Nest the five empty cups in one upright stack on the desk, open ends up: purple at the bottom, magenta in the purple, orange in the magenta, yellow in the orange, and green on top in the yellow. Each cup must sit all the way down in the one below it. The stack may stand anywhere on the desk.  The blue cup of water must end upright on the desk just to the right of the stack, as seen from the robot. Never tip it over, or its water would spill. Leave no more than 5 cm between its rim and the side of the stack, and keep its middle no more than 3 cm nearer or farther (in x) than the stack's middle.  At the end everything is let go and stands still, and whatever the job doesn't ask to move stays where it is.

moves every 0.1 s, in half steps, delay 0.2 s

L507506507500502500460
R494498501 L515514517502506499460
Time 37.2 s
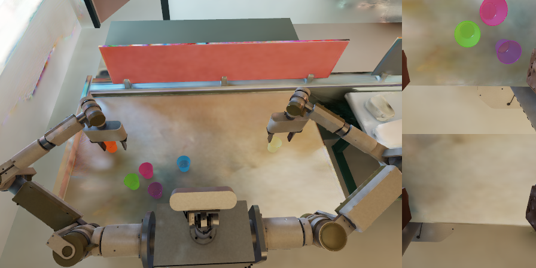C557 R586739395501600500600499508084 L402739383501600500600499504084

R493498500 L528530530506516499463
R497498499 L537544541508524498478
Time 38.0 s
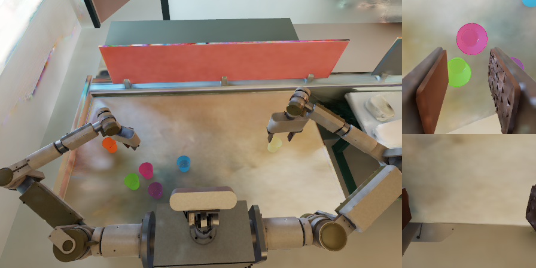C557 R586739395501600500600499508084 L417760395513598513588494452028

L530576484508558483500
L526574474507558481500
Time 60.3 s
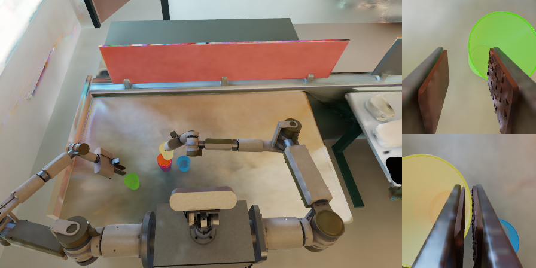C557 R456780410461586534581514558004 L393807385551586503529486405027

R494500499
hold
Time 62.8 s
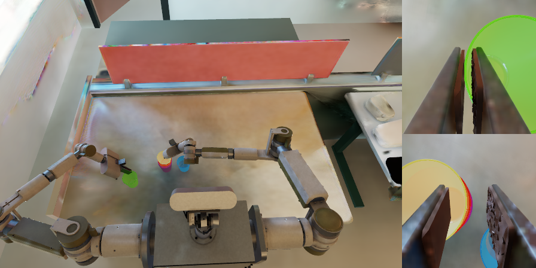C557 R459792410462586534580512558046 L402802385551586503530486406004

R560466522503504498518 L562402544502486499497
R543476516502502499505 L582422553503486501497
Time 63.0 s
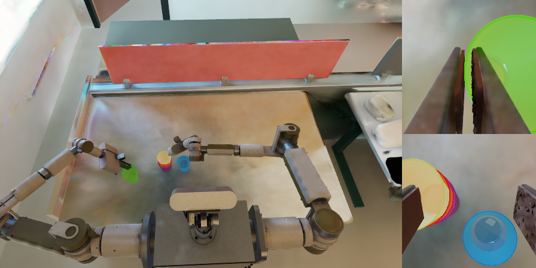C557 R466788412464586535581511557078 L405790388551586507536486408004

R526484512 L593440560501484502497
R512492504 L602458562500486500497
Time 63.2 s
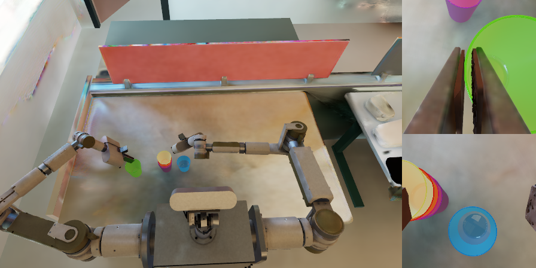C557 R471785413465586536582510556083 L413781393550586510542486410004

R504498502 L605470564502486499497
L595486555502490499497
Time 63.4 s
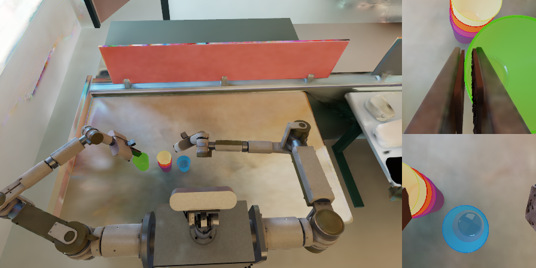C557 R472784414465586536582510556083 L424776400550586513547485413004

L578496543500496500497
L552506531
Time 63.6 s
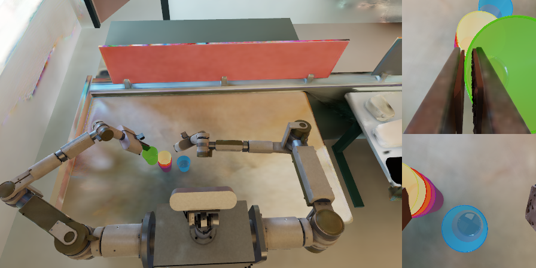C557 R472784414465586536582510556083 L434775406549586516551486415004

L530512514500498500497
L514506508
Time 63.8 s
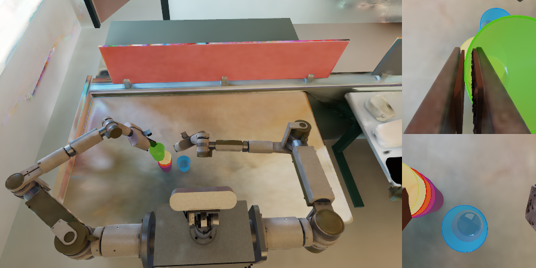C557 R472784414465586536582510556083 L441774410549586516551486415004

L503502501
hold
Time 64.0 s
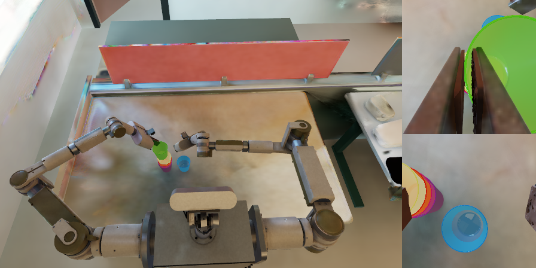C557 R472784414465586536582510556083 L442775411549586517553486416004

hold
L501512497
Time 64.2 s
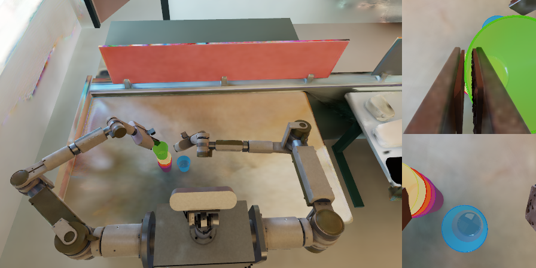C557 R472784414465586536582510556083 L442775411549586517553486416004

L500526496
L500552496
L498574497
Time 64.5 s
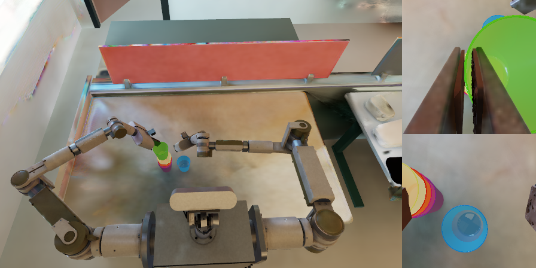C557 R472784414465586536582510556083 L442778410549586517553486416004

L500572496
L501562497
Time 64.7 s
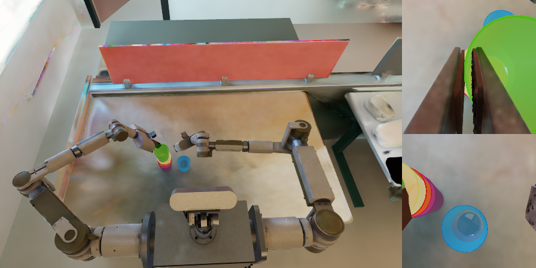C557 R472784414465586536582510556083 L442786410549586517553486416004

L500542500
L499528498
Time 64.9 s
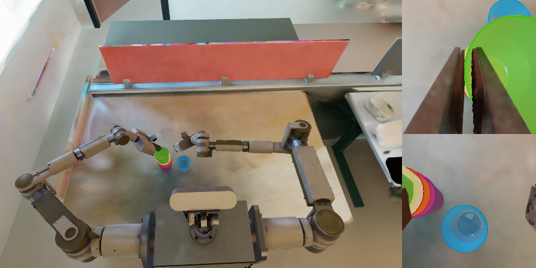C557 R472784414465586536582510556083 L442792410549586517553486416004

L500514500500502500523
L500506500500502500523
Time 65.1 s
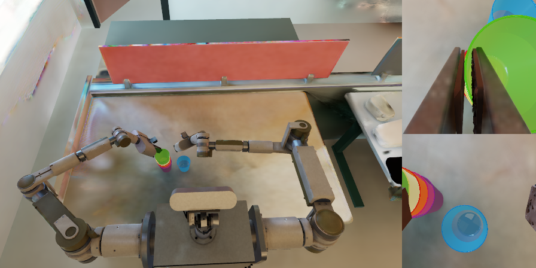C557 R472784414465586536582510556083 L441795410549586517553486416004

L500502500500500500509
hold
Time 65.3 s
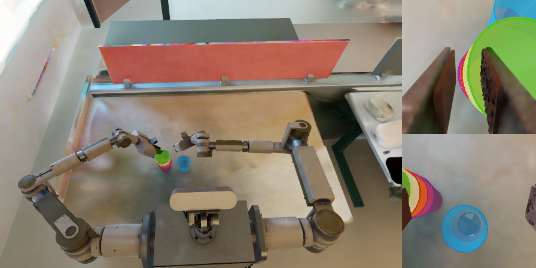C557 R472784414465586536582510556083 L441796410549586517552486416027

hold
hold
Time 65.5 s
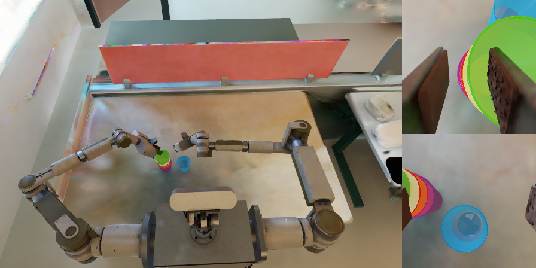C557 R472784414465586536582510556083 L441796410549586517552486416027

L497490499
L494480499
L485462495500500500540
L477444493501498502540
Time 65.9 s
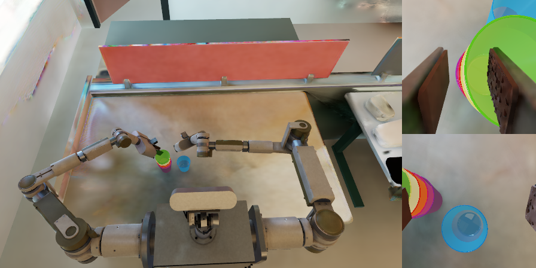C557 R472784414465586536582510556083 L441793409549586516552486416037

L466442490501498502537
L460446489500500500518
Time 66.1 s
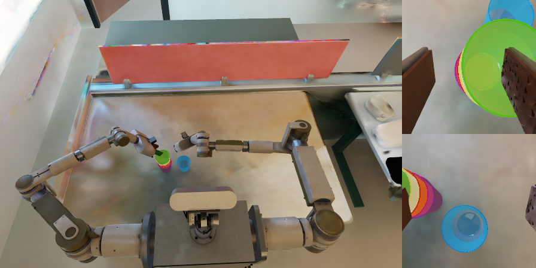C557 R472784414465586536582510556083 L439789408548586516552486416067

L471462494500500500505
L482476497
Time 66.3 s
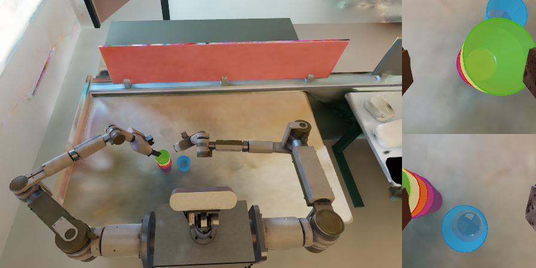C557 R472784414465586536582510556083 L435783407548586516552486416084

L492490498
hold
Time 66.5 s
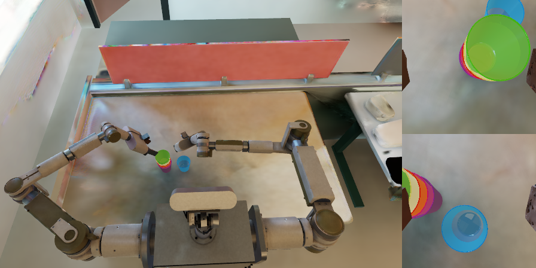C557 R472784414465586536582510556083 L433781407548586516553486416084

hold
hold
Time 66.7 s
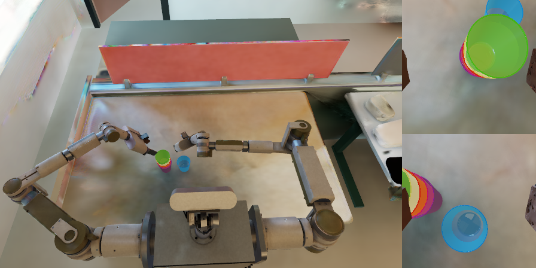C557 R472784414465586536582510556083 L433780407548586516553486416084

hold
hold
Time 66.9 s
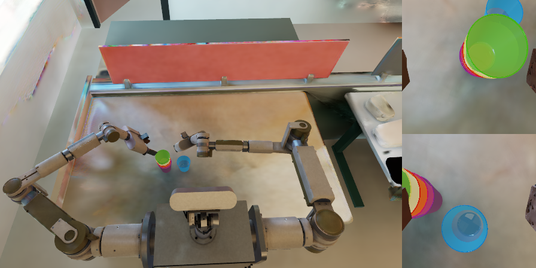C557 R472784414465586536582510556083 L433780407548586516553486416084

hold
hold
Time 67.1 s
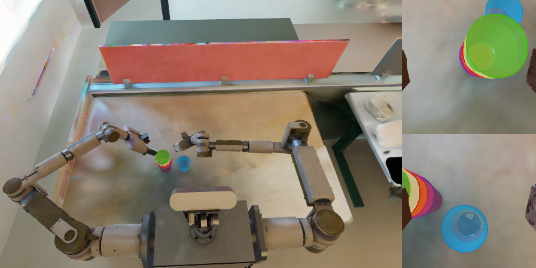C557 R472784414465586536582510556083 L433780407548586516553486416084

hold
hold
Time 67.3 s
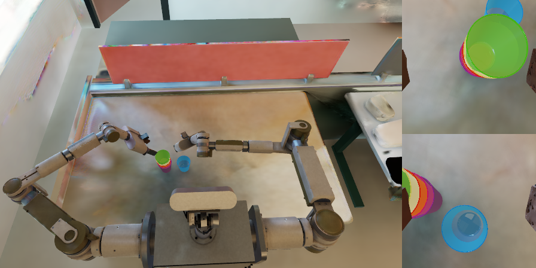C557 R472784414465586536582510556083 L433780407548586516553486416084

hold
hold
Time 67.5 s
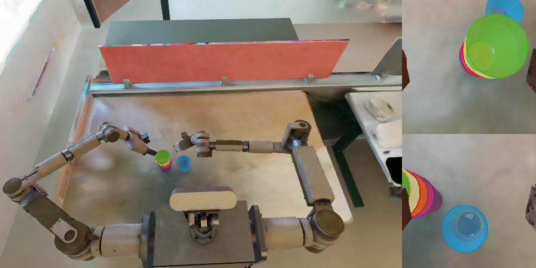C557 R472784414465586536582510556083 L433780407548586516553486416084

hold
hold
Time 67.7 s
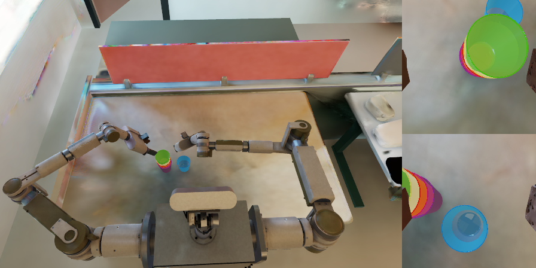C557 R472784414465586536582510556083 L433780407548586516553486416084

done
